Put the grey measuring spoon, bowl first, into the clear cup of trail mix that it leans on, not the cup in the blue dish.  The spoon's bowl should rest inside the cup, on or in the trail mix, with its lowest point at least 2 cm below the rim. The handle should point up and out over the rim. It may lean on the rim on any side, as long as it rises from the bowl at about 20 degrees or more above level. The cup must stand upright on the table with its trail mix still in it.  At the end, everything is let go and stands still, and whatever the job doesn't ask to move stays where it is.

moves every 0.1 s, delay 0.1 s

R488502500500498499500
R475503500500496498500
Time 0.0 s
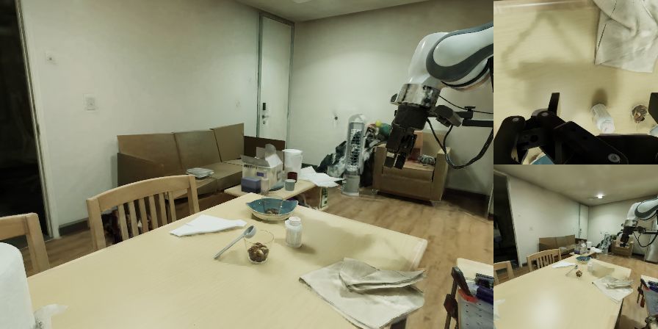C514 R599550442476597496432480430087e686463351

R461505500501493497500
R451506502501492495500
R447506504500492495500
R459504506500495495500
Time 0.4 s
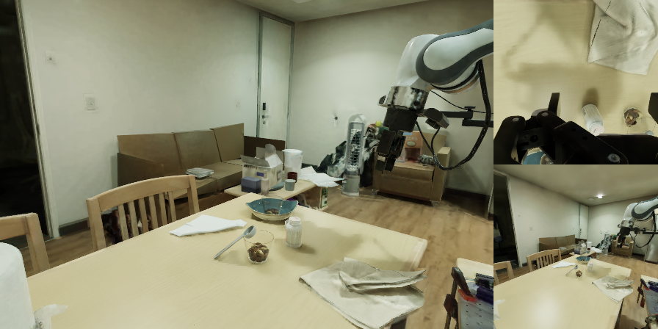C514 R590552440479598495437483424087e683460356

R458505507499495495500
R456506507500495496500
R450506506500494496500
R460504505500495497500
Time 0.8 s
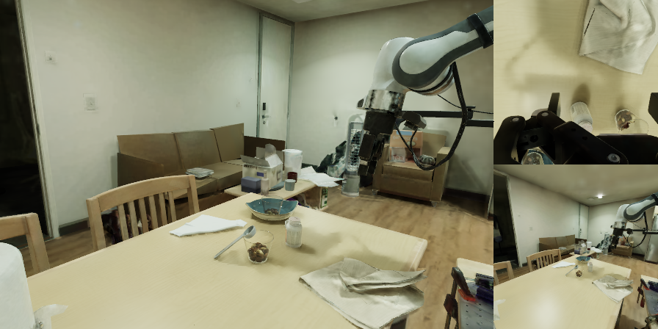C514 R577554440484599494442486420087e672455365

R458506505500495496500
R456507506500494496500
R450508506500493496500
R459506505500495497500
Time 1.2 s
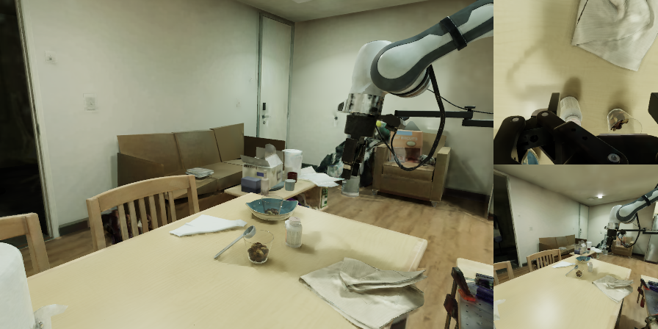C514 R568556440488599494446488417087e663453371

R457509506500494496500
R455510506500493496500
R449511506500491496500
R459508505500493497500
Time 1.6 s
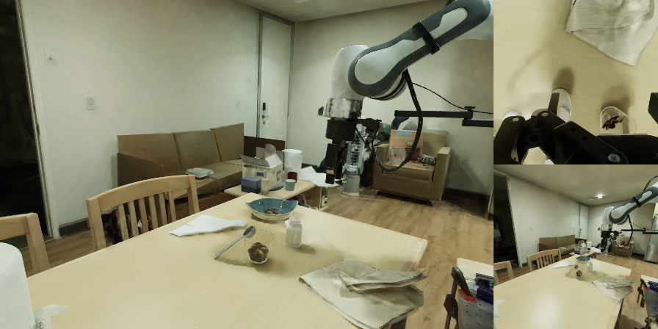C514 R557560441492600494451491413087e652452377

R457510505500492496500
R456511505500492496500
R451512504499490496500
R461509503499492496500
